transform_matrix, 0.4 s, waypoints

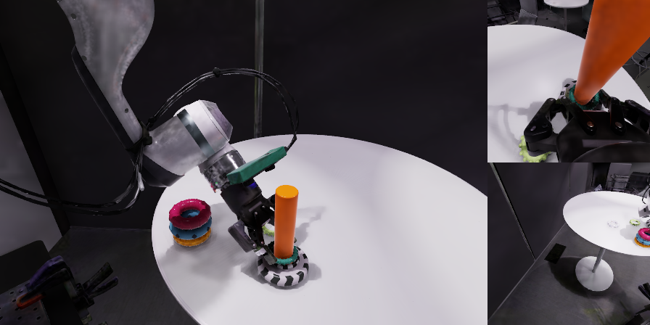R 529 -236 50, 6 -76 -64, -99 -10 2, 66. Camera 189 -489 481, 60 63 -48, 72 -70 -2
matrix: 0.079 -0.995 0.061 0.529 -0.638 -0.098 -0.763 -0.236 0.766 0.022 -0.643 0.050; gripper: 0.066

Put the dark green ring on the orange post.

matrix: 0.076 -0.994 0.077 0.531 -0.638 -0.107 -0.763 -0.239 0.767 0.009 -0.642 0.049; gripper: 0.026
